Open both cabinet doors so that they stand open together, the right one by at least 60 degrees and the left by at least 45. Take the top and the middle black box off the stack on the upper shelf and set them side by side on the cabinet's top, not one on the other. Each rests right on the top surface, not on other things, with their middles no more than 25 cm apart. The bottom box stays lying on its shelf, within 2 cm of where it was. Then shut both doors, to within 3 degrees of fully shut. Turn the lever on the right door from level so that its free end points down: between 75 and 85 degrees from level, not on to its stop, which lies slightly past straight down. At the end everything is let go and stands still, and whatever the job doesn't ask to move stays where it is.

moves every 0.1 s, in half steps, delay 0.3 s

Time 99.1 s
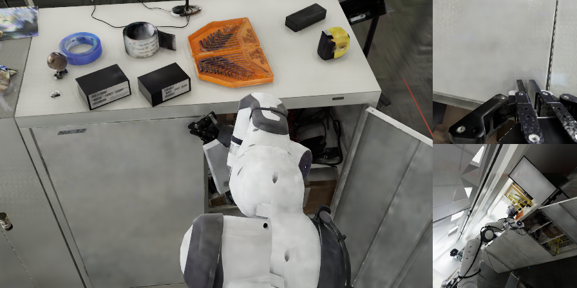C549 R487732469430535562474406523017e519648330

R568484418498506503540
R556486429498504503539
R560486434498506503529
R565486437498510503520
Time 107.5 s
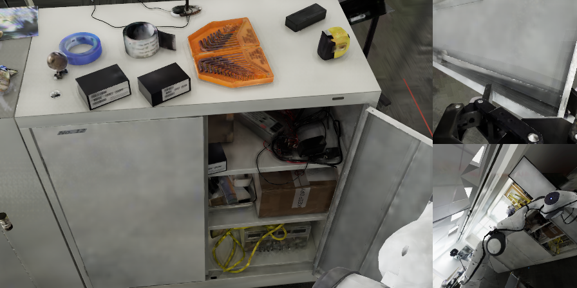C549 R677741419534570563533428561088e560671318

R497496501
hold
hold
hold
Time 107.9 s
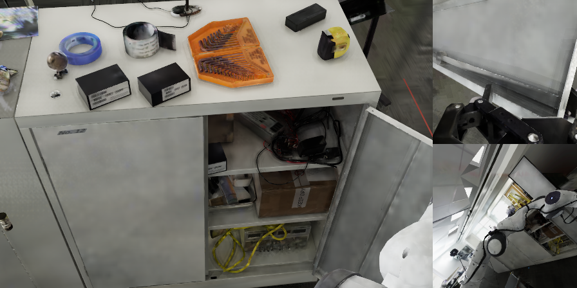C549 R677740420533570563533428561088e560672317

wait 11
R487500484
R476500470497496501500
R460498452496490499500
R446492436496484499500
R432492425494482501500
R422494418493480500500
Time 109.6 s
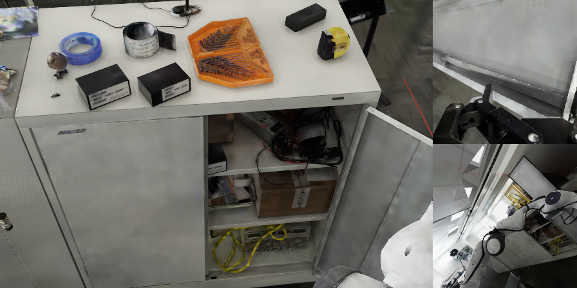C549 R676741418532571563533429562088e560668317

R419494419493480503500
R412494419493478503500
R408494421493478503500
R407492423494478501500
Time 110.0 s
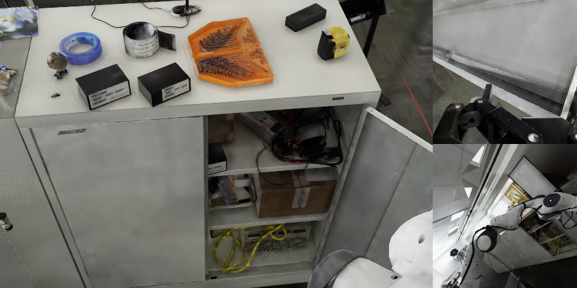C549 R668741410526573563528431567088e557655315

R430492440496484499500
R430492442496482499500
R429490444496480499500
R426490442494478498500
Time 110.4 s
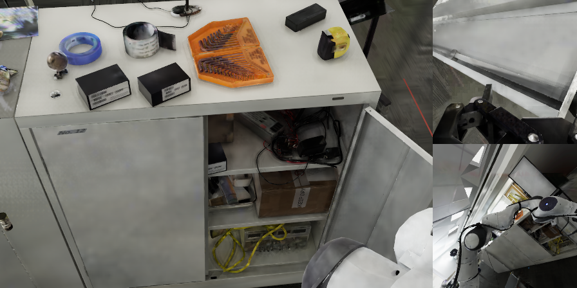C549 R657741401519575563523434572088e553643311

R446488451495484497500
R441488452495482497500
R438488452495480497500
R429490451496478495500
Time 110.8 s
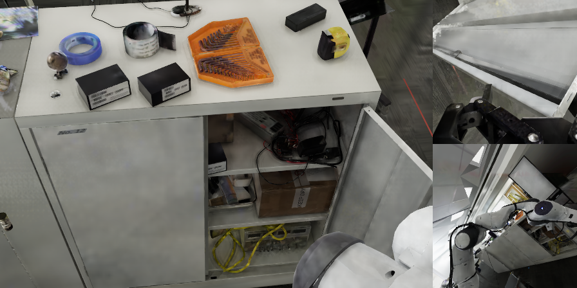C549 R644741394510578562516437576088e549633307

R451488458496484495500
R445488464499482494500
R440488471499480494500
R431490474499478494500
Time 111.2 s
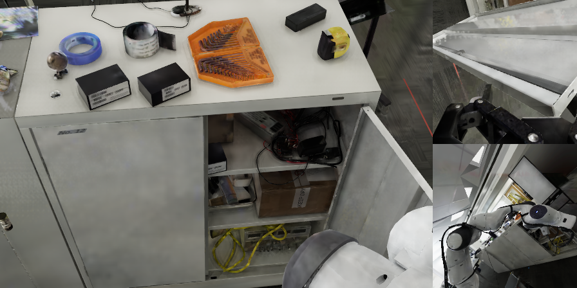C549 R632741389503579561508439579088e544627303

R454488479499484494500
R450488489502484494500
R447488497502482494500
R440490501502480494500
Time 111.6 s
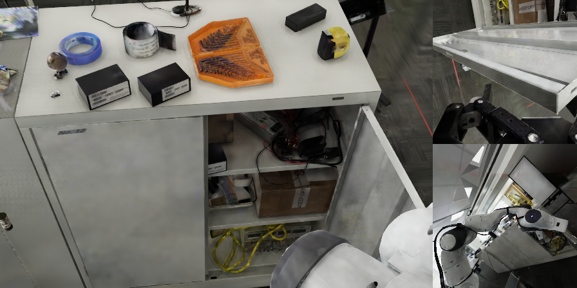C549 R620742386496580560500440580088e540622299

R461488501502484494500
R457488508502484494500
R454488515504482493500
R446490520504480493500
